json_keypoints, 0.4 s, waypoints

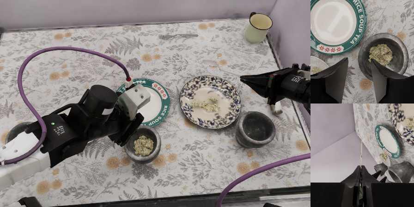R 353 -248 218, 68 56 -48, -53 -8 -84, 2. L 248 63 137, 50 -53 -68, -74 -67 -2, 41. Camera -11 -11 746, 47 1 -88, 2 -100 0
{"right": {"points": [272.2, -314.2, 276.0, 359.2, -246.7, 227.1, 347.6, -248.4, 208.9]}, "left": {"points": [187.5, 127.3, 218.8, 225.2, 42.7, 136.5, 270.6, 84.0, 137.9]}}

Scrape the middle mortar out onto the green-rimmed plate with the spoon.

{"right": {"points": [272.4, -314.4, 276.1, 358.8, -246.7, 226.7, 348.2, -248.3, 209.8]}, "left": {"points": [189.9, 125.0, 217.6, 227.2, 35.5, 140.2, 274.3, 76.7, 140.7]}}
